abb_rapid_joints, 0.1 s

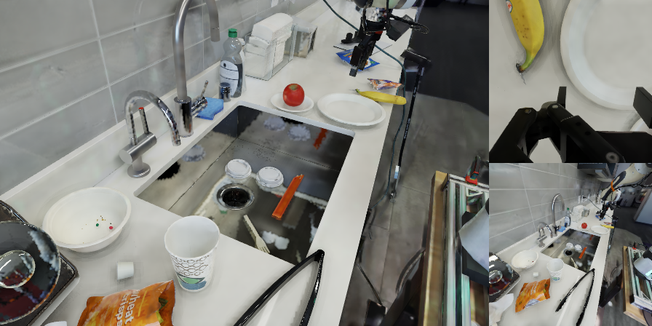R joints -45 31 -7 -102 8 135 -50, 420 -521 290, 4 -2 -100, 14 99 -1, 71. Camera 272 604 695, 35 -71 -61, -88 -48 6
MoveAbsJ [-45.3,31.1,-6.9,-101.8,7.9,135.5,-50.2], vmax, fine, tool0;
g_MoveTo 70.9;

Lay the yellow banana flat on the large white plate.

MoveAbsJ [-48.6,32.1,-6.9,-100.9,7.7,134.3,-56.8], vmax, fine, tool0;
g_MoveTo 58.1;
